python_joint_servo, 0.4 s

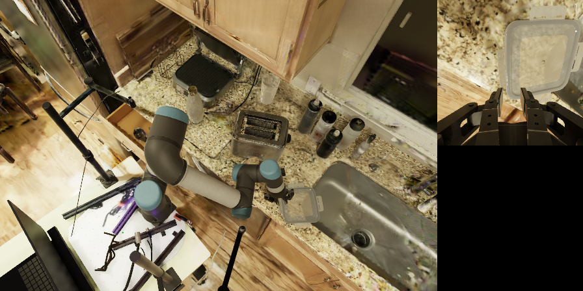R joints -240 -74 117 -152 -97 -103, 382 -449 101, 7 -35 -93, 65 -69 31, 25. Camera -110 -497 1435, 35 30 -89, 65 -76 0
arm.servo_j([-4.187, -1.298, 2.041, -2.660, -1.689, -1.790])
arm.gripper.move(0.025)

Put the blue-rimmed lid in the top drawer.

arm.servo_j([-4.196, -1.261, 2.115, -2.812, -1.640, -1.799])
